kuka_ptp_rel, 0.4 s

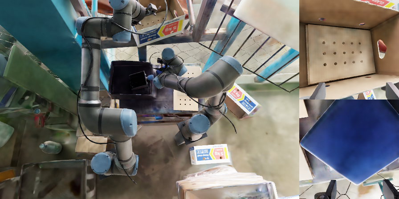R joints -71 -104 -129 -27 77 -132, 523 -329 645, 23 -13 -96, 50 86 0, 70. L joints -114 -114 -43 -87 71 -29, 580 -203 1138, 26 -49 -84, -7 -87 49, 87. Camera -101 50 2031, 28 -11 -95, -36 -93 0

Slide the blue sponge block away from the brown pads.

R: PTP_REL {A1 0.36, A2 -2.27, A3 -1.23, A4 3.37, A5 -0.07, A6 0.41}
L: GRIP(87.2)
